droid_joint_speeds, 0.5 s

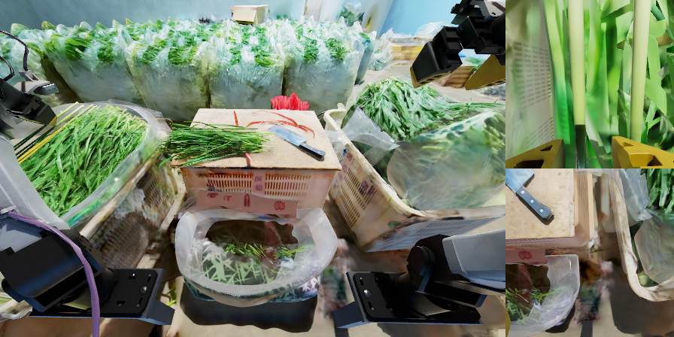R joints -14 76 98 -84 -7 -12, 270 -346 695, 47 1 -88, -1 -100 -2, 93. L joints 45 142 148 -79 14 52, 406 649 526, 37 2 -93, -14 -99 -8, 22. Camera -78 6 801, 72 0 -69, 1 -100 1

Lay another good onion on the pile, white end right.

[0.00, 0.00, 0.00, 0.00, 0.00, 0.00, 0.00, 0.00, -0.01, -0.02, 0.01, 0.00, 0.00, 0.76]
